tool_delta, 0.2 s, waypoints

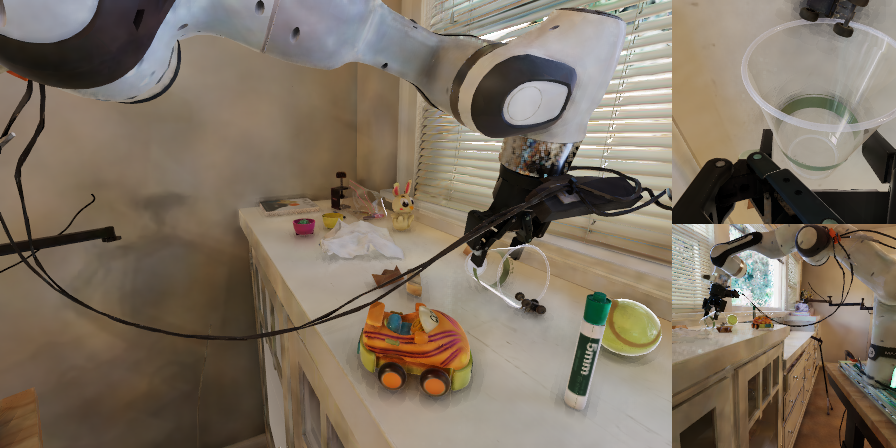R 265 210 511, -2 95 32, -97 7 -25, 69. Camera 263, 0 28 96, 100 1 0

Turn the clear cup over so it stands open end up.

R495501499501500500501
